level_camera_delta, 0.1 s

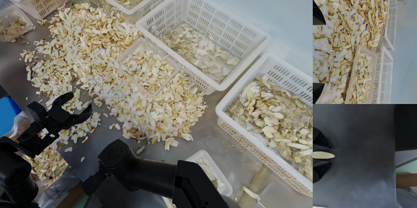R -168 800 19, -12 98 -13, -72 0 70, 22. L -294 629 292, 49 29 82, 86 -2 -51, 94. Camera 815, 0 92 39, 100 0 0

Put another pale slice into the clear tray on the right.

R500500500500500500493
